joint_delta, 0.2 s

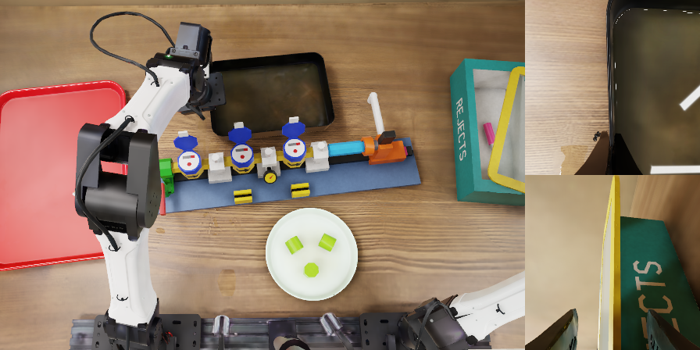R joints -59 135 69 42 -77 59, 383 -562 83, 94 33 -9, -5 -15 -99, 43. L joints -11 127 94 -39 4 -18, 481 145 43, 30 -14 -95, 12 -98 18, 3. Camera 24 35 906, 31 0 -95, -1 -100 0

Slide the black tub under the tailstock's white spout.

R500500501503501501501 L467513532489500455497
